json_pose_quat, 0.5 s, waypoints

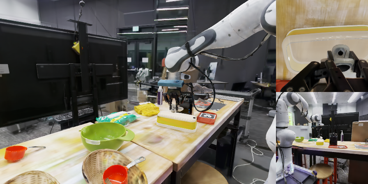R 515 -73 107, -2 -3 -100, 94 33 -3, 33. Camera -24 605 361, 78 -59 -18, -60 -80 1
{"arm": {"position": [0.515, -0.073, 0.107], "rotation": [0.002, -0.579, -0.815, 0.017], "gripper": 0.033}}

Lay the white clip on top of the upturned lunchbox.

{"arm": {"position": [0.505, -0.086, 0.098], "rotation": [0.004, -0.567, -0.824, 0.004], "gripper": 0.000}}
